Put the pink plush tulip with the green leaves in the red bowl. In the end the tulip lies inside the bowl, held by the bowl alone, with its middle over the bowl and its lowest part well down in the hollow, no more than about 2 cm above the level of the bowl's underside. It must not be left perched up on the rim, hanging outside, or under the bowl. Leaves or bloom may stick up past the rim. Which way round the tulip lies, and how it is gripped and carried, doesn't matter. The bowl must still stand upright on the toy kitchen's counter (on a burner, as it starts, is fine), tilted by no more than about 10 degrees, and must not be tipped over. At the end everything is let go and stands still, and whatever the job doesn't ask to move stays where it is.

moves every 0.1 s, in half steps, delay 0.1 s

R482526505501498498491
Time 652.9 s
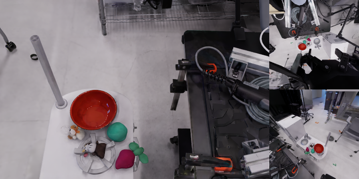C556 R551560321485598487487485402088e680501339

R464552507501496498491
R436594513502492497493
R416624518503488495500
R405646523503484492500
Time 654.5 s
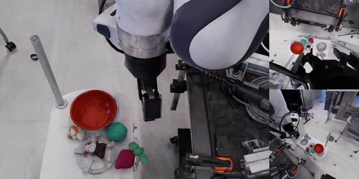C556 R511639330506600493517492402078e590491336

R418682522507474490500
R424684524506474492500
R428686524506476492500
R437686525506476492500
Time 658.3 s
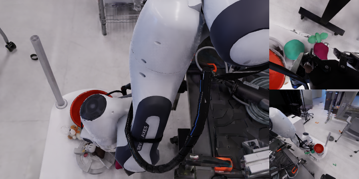C556 R503733338521598502540493409078e545568336

R490520501501498506500
R490512501501498506500
R490508501501500506460
R490506501501500506460
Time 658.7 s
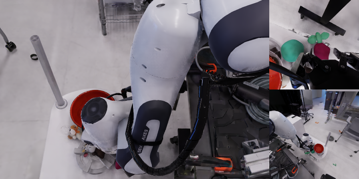C556 R502735338520598502541493409076e546571336

R492506502501500506460
R494506501501500506460
R497504501501500503460
R500502500501500503460
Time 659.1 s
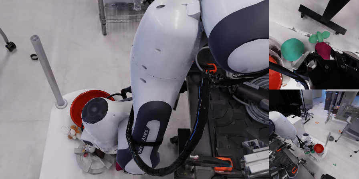C556 R501736338519598502541494409050e546571336

R500502500502500501460
R500502500502500501460
hold
hold
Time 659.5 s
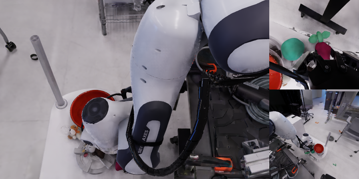C556 R501736338518598502541494409050e546570336

hold
R501476498
R502452497
R501414496
R499378497
R488354514
R480342530504500498490
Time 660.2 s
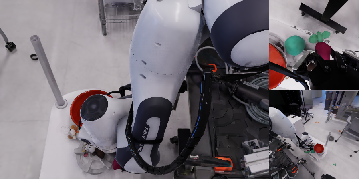C556 R497727337515599502541495409050e546564336

R468360558507500497490
R462382578507500497490
R454414594507500497490
R449438601505500496490
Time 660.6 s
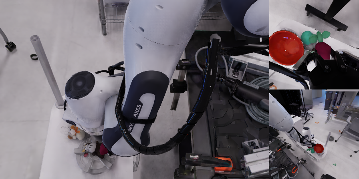C556 R488711346512599506541500409050e546553338

R440460604505500496490
R430474605504500498490
R421488603
R418500601504498498490
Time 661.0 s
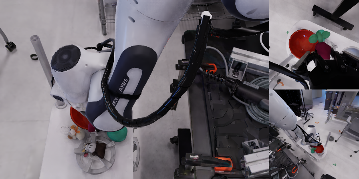C556 R478706361510599508540504409050e546553343

R429516587
R439526572
R461524544
R476516522
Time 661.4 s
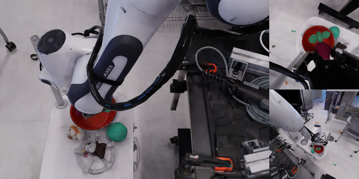C556 R469708373509599510541505409050e546561348

R486506510
R493496503
R496492502
R501492503
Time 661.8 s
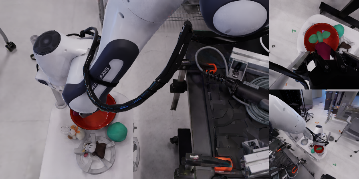C556 R467710374511599510541505409050e546566349

R503494502
R506498502
R506500502
R506500499
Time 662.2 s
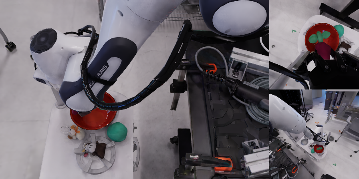C556 R467709375511599510542505409050e546566349

R505500496
R503500495
R503500495
R502498497
R504498498
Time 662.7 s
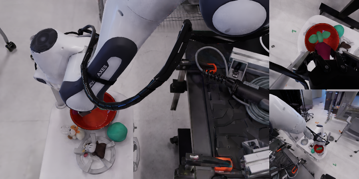C556 R467709374512599510542504409050e546566349

hold
hold
hold
R500496500
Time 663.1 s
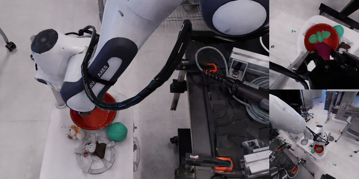C556 R468709374512599510542504409050e546566349

R498496499
R498496499
R497496501
hold
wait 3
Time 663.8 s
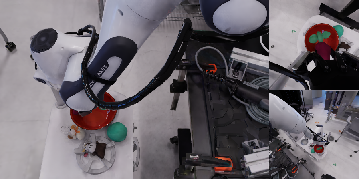C556 R468709374512599510541504409050e546566349

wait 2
R500524500
R498546499
R498568499
R493584500
R487586501
R482580502
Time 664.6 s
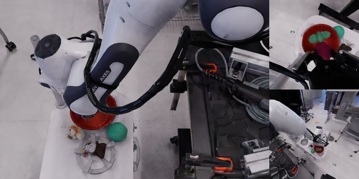C556 R470716374513599509542503409050e547571349

R479566503
R479550503
R481534504501502503525
R484522502501502503525
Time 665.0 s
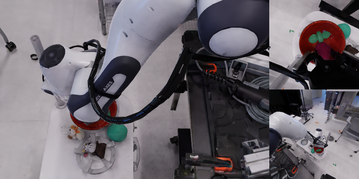C556 R469723374511599509542504409050e548579350

R487516501502502501525
R488512499500502500518
R491500499500502500510
R493488500
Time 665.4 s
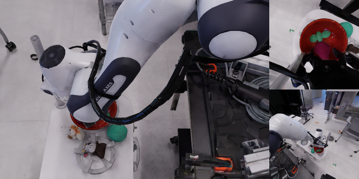C556 R468723374511599509542504409075e548580350

R493458500500502500513
R494428498500500500513
R497396498501500498513
R499374497501500498505
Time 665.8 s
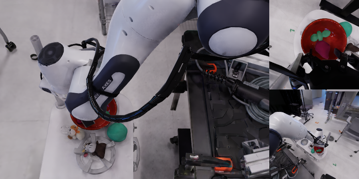C556 R467718375510599509542504409088e547575350

R506376494
R513388492
R518422491
R521454490
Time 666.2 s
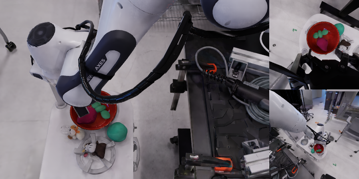C556 R465703375510599509541504409088e546562350

R520478492
R516490494
R509492497
R504490498
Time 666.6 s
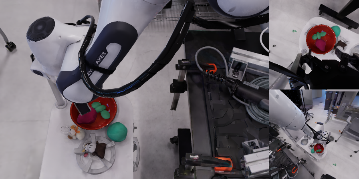C556 R468701374511599509541503409088e546558350

R498488499
R497490501
R498494503
R499498504
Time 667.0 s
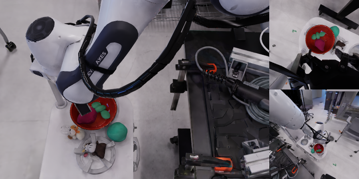C556 R467700373511599509542504409088e546557349

R501502506
R501504503
hold
hold
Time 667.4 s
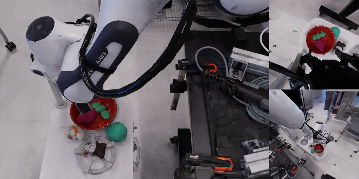C556 R468700374511599510542504409088e546556349

R497502498
hold
hold
hold
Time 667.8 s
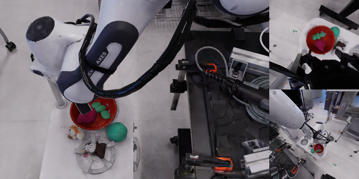C556 R468700374511599510542504409088e546556349

hold
hold
hold
hold
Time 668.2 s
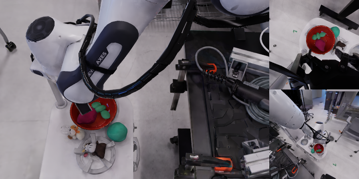C556 R468700374511599510542504409088e546556349

hold
hold
hold
hold
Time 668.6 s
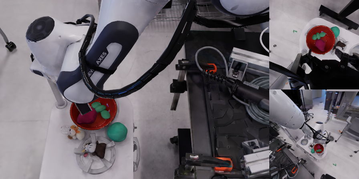C556 R468700374511599510542504409088e546556349

done
